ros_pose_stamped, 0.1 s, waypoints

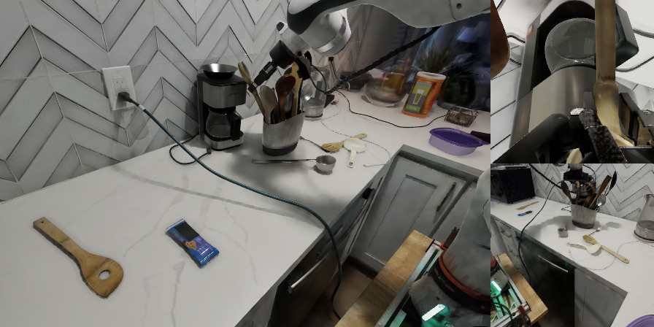R 701 69 240, 49 37 -79, -58 81 2, 22. Camera 77 617 468, 64 -55 -54, -62 -78 6
pose: {position: {x: 0.7014, y: 0.0690, z: 0.2401}, orientation: {x: -0.287, y: 0.902, z: 0.106, w: 0.305}}
gripper: {position: 0.0225}

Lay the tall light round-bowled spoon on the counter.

pose: {position: {x: 0.7017, y: 0.0681, z: 0.2379}, orientation: {x: -0.283, y: 0.902, z: 0.103, w: 0.309}}
gripper: {position: 0.0004}
